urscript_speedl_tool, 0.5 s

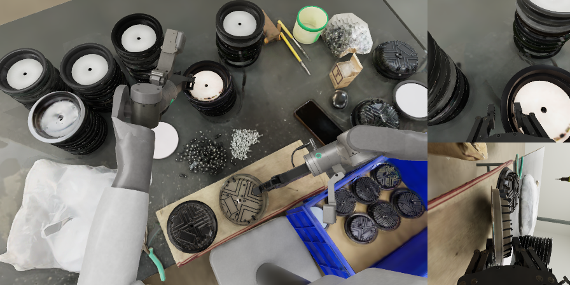R 113 717 111, -84 42 -34, -39 -91 -16, 29. L -88 662 422, 21 67 71, 96 -1 -28, 29. Camera 790, -1 95 32, 100 1 0

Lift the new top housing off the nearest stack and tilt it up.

speedl(in_tool([-0.003, -0.016, 0.000, 0.00, 0.00, 0.00]), a=5) # right
rq_move(38) # right
speedl(in_tool([0.000, 0.000, 0.000, 0.00, 0.00, 0.00]), a=5) # left
rq_move(255) # left
